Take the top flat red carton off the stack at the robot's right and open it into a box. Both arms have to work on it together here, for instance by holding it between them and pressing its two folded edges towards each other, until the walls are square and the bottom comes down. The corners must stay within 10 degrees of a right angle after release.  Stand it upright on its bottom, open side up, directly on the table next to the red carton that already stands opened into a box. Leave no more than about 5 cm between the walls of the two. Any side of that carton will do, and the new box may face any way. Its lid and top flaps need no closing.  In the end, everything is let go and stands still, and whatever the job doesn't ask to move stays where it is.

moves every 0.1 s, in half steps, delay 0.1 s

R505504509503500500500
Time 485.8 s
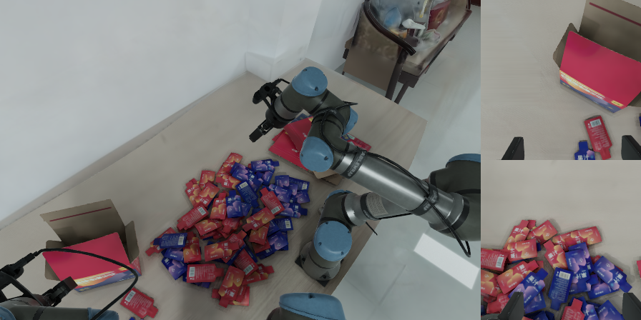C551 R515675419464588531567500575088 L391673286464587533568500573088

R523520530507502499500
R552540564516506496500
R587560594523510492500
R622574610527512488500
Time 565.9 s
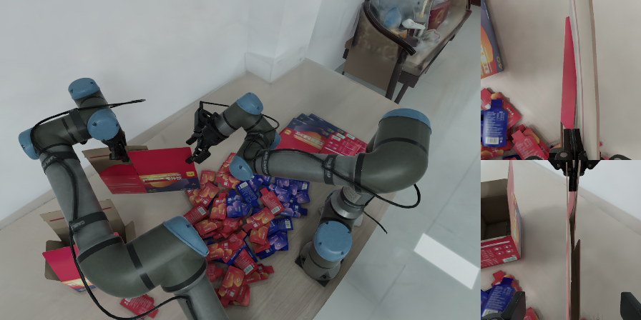C551 R450694412425566493491500600085 L395700410503600500491500600003

R493498501500500503500 L499500501500498503497
R493498501
R494498500 L499500501
R494500500 L499498501
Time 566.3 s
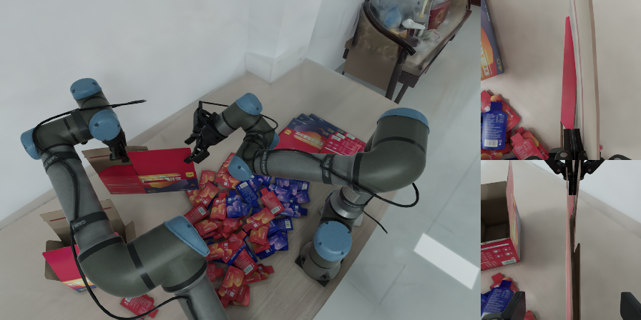C551 R449694412424565493491500600085 L395701410502600500490500600003

R493498501 L497498500
R493498501 L496500501500500503497
R493498501 L496502501
R494498500 L496502501
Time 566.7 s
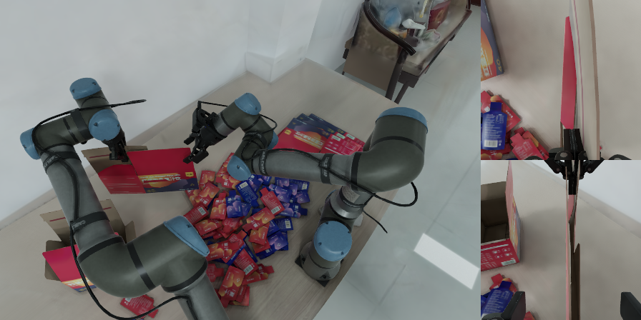C551 R448694412424565493491500600085 L394700410501600500491500600003

R494498500
R497498500
hold
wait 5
R499500499500500500460
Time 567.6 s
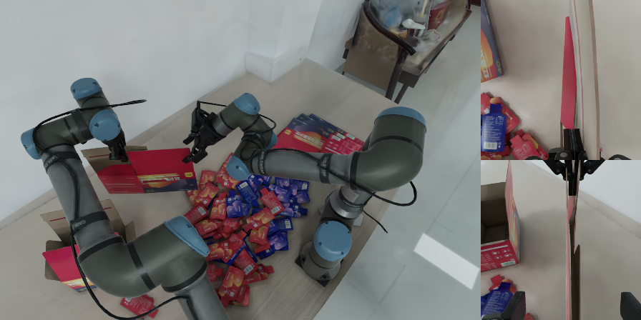C551 R447694412424565493491500600085 L394700410500600500490500600003

R499500499500500500460
R500500500500500500460
R500500500500500500460
R500500500500500500460
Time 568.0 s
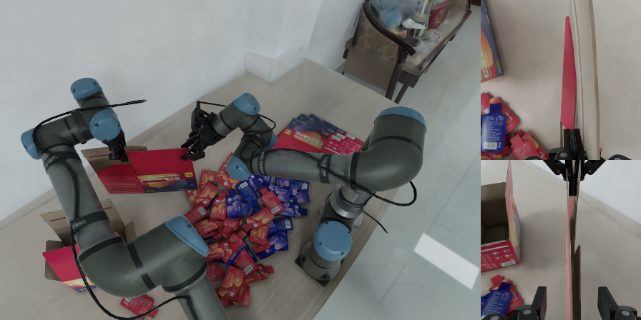C551 R447694412424565493491500600047 L394700410500600500490500600003

R500500500500500500460
R500500500500500500470
R500500500500500500487
hold
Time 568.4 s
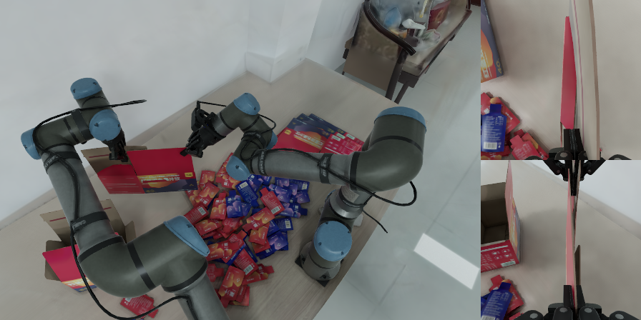C551 R447694412424565493491500600003 L394700410500600500490500600003

hold
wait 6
R496500490 L496500501
R492500477499498501498 L494500503500498500497
R490500469 L491500503
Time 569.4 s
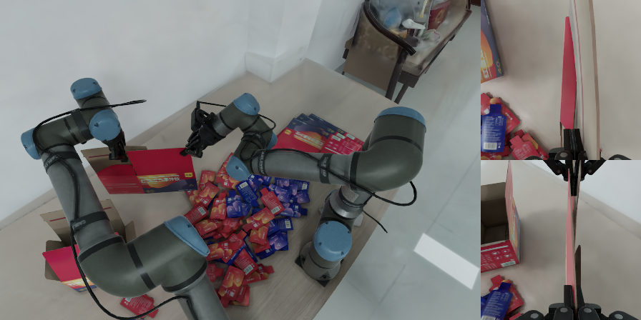C551 R447694412424565493491500600003 L394701410500600500490500600003

R490500469497496500498 L494500503500496500497
R488500470 L494500503
R487500468497496500498 L494500503
R484500468 L493500501500498500497
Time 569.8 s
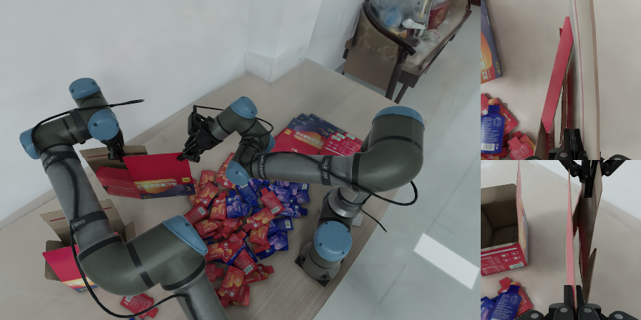C551 R445694406424565490489502599003 L392701411500600500488500599003

R484500471497496500498 L493500501
R483502473 L493500501500496500497
R486500483 L496498501
R485502481497498500498 L496500501
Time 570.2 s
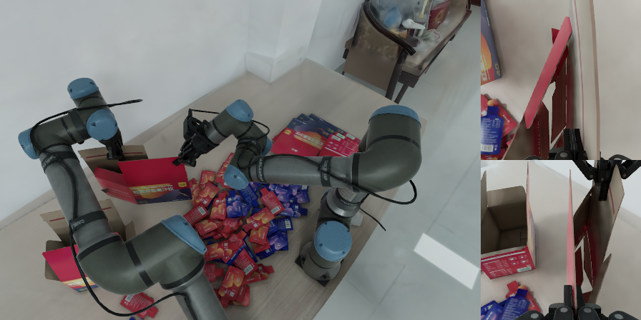C551 R442694401424564488487503599003 L391701411500600500487500599003

R484502482 L496500501500498500497
R478504474497496500498 L494502503
R482502481 L496500501
R482502484 L496500501500498500497
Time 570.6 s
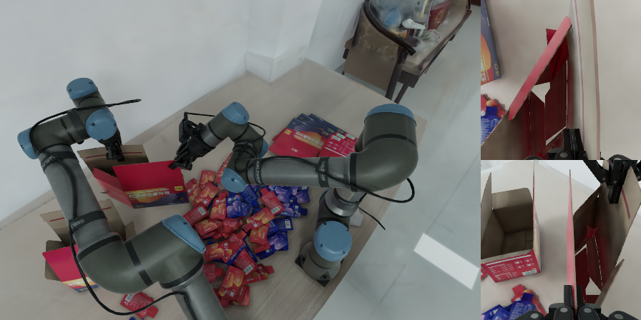C551 R438695397425564486485504599003 L390701412500600500486500599003

R481502482497498500498 L496500501
R475502479 L494502503500496500497
R481502482 L494502500
R479502484499498499498 L494502500
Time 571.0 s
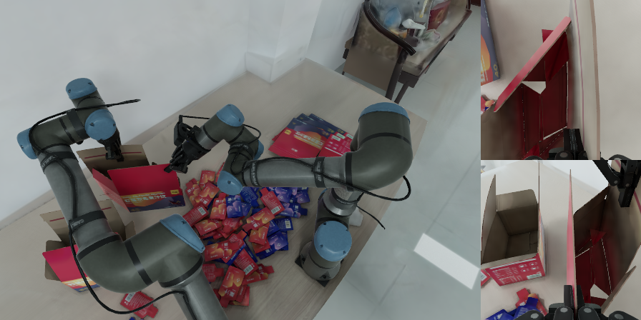C551 R435695394425564484484506599003 L389702412500600500484500599003

R476504484497496500498 L494502500500498500497
R472504482 L494504503
R476504484 L496502501500496500497
R476502486499498499498 L496502501
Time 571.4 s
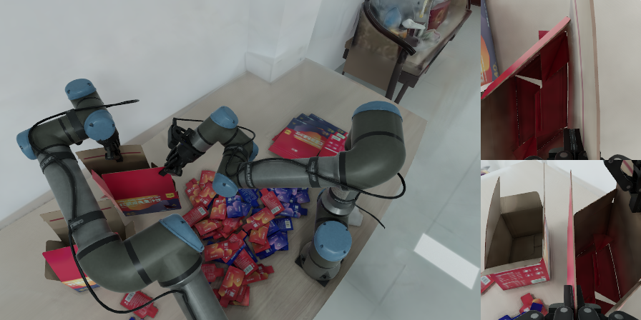C551 R431696391425564482482507598003 L388703412500600500483500599003

R474504486 L494502500
R471506486497498500498 L494504503500498500497
R475506485 L494504503
R475506488497498500498 L494504503
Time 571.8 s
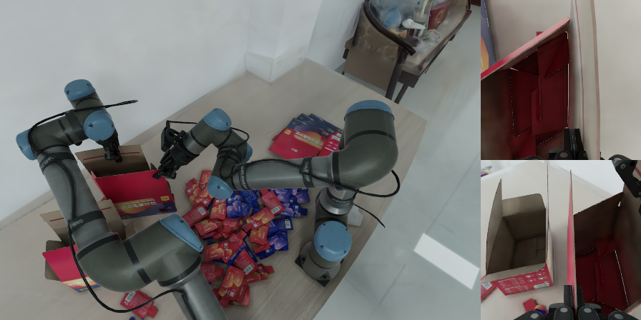C551 R426697389426564481482508598003 L387703412500600500482500598003

R472504488 L494504500500498500497
R468506489499496499498 L494504500
R471506489 L496504501500496500497
R472508491497496500498 L494504503
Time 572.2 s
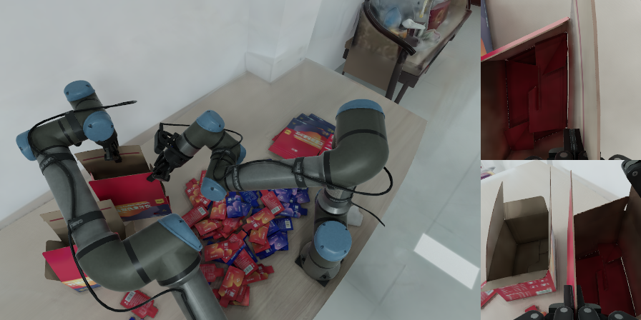C551 R421698387426564479480509598003 L386704413500600500480500598003

R472508491 L494506503
R469508490 L493506501500498500497
R471506492 L494506500
R480506497 L497504500
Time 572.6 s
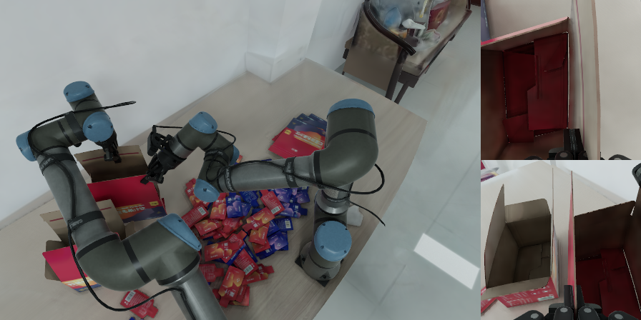C551 R416699385427564477479510597003 L385705413500600500479500598003

R482504498499498499498 L497504500500498500497
R482504498 L497502500
R479506498 L496504501
R482506498499498501498 L496504501
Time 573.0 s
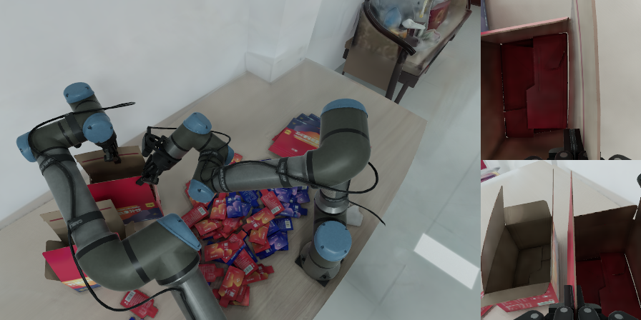C551 R412700384427564476478511597003 L385707413500600500478500598003

R483504499 L496502501500498500497
R485504498 L497502500
R487504498 L497502500
R487504498
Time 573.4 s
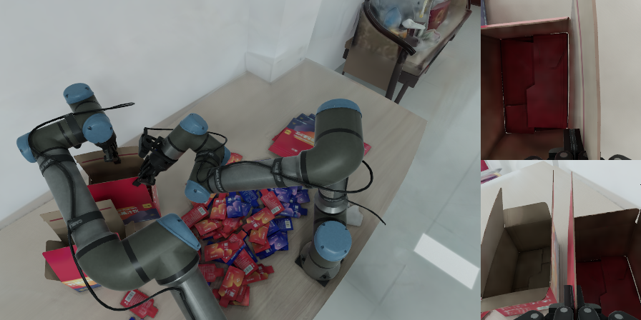C551 R409701384427564475477512597003 L384707413500600499477501597003

R492504500499498499498 L497502500
R493506501 L497504500500498500497
R494508503 L496506501
R494508503 L496502501
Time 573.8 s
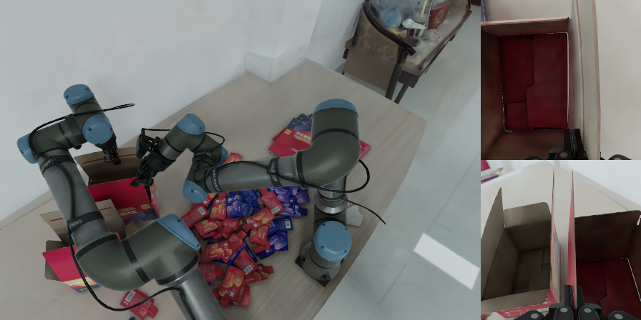C551 R407702384428564474476512596003 L384708413500600499476501597003

R494506503 L496504501501498501497
R496504501 L496504501
R496504501
R499504501500498500498 L499498501
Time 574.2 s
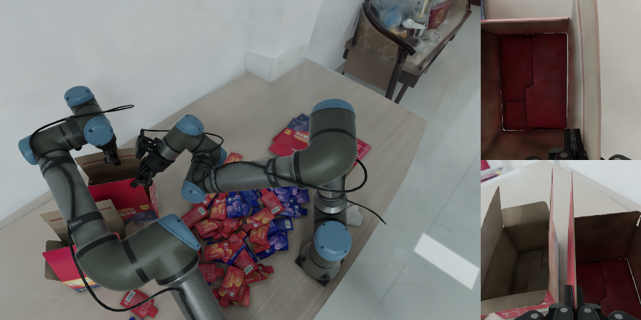C551 R406703384428564474476512596003 L383710414500600500475500597003

R499504501 L499500501
R499504501 L497502500501498499497
R499506501 L497502500
R499506501 L497504500
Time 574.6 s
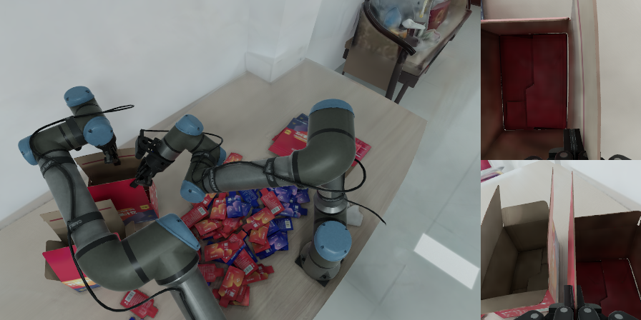C551 R406704384428564473475512596003 L383710414500600500475500597003

R499506501500498500498 L499500501
R500506503 L499502501
R500506503 L497500500
R500506503 L497502500500498500497
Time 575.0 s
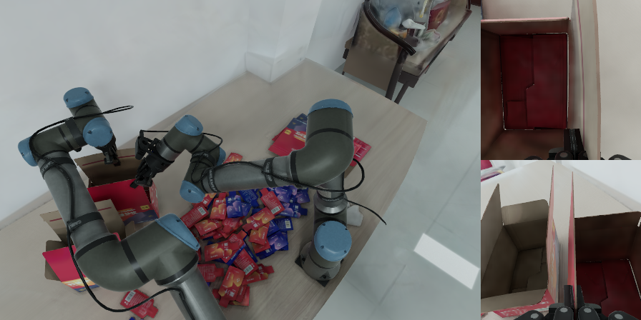C551 R406704385428564473475512596003 L383711414500600500475500597003

R499506501 L497504500
hold
hold
hold
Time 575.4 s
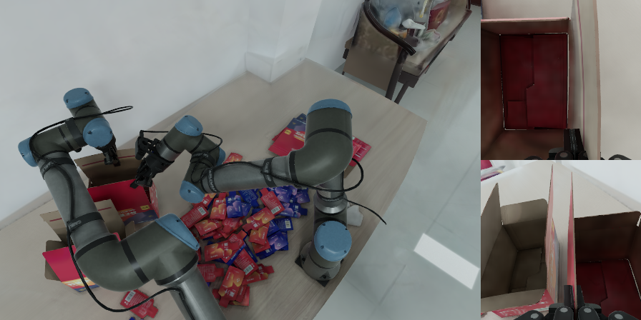C551 R406705385428564473475512596003 L382712414500600500474500597003

hold
R500508497 L500506497
R500514494 L500512494
R500518492 L502516490
R500516492 L503508492
R500514492 L503508492
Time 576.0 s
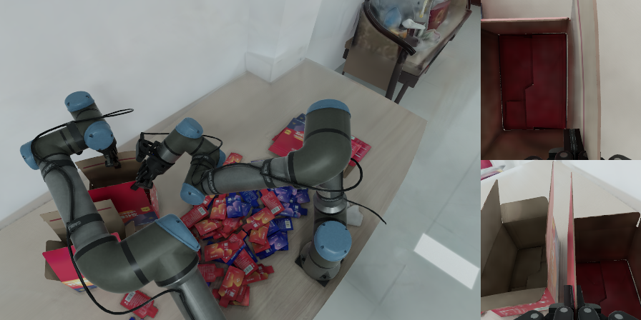C551 R406707384428564473474512596003 L382715413501600500474500596003

R500512494 L502506493
R500512494 L502506493
R500512494 L502504496
R500510494 L502504496
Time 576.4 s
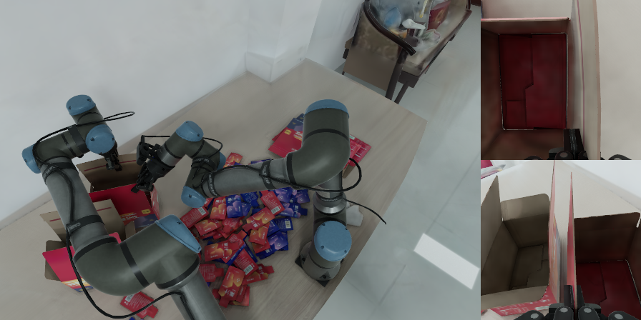C551 R406710383428564473474512596003 L383717412501600500474500596003

R500508494 L502504496
R500506494 L502502496
R499508496 L502500496
R499506496 L502500496
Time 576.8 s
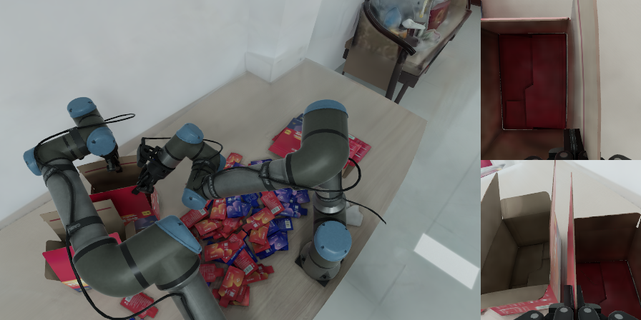C551 R406711382428564473475512596003 L383718411501600500474500596003

R500508497 L502500496
R500506497 L503500497
R500506497 L503500497
R500504497
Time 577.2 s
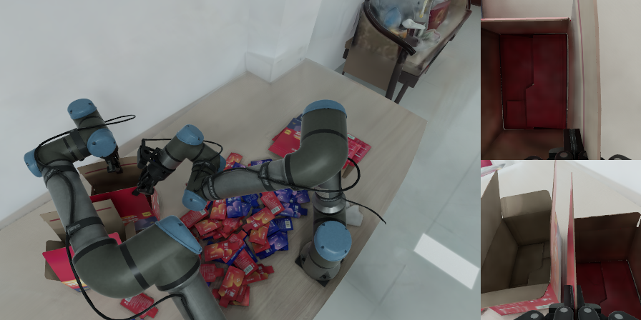C551 R406712381428564473475512596003 L383719411500600500474500596003

R499504496 L502500496
R499504496
R499506496 L502500496
R500506497 L503500497
